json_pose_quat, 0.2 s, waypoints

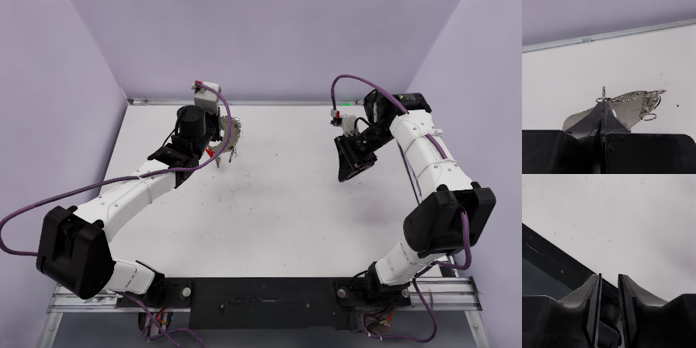R 277 -222 209, 3 42 -91, 45 -82 -36, 15. L 432 137 265, 95 -19 -24, -20 -98 -3, 1. Camera -110 11 854, 52 0 -86, 0 -100 0
{"right": {"position": [0.277, -0.222, 0.209], "rotation": [0.203, -0.951, -0.224, -0.066], "gripper": 0.015}, "left": {"position": [0.432, 0.137, 0.265], "rotation": [0.053, 0.782, -0.088, 0.614], "gripper": 0.001}}

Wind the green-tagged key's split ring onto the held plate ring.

{"right": {"rotation": [0.204, -0.951, -0.224, -0.066]}, "left": {"position": [0.448, 0.135, 0.261], "rotation": [0.058, 0.783, -0.082, 0.614], "gripper": 0.000}}
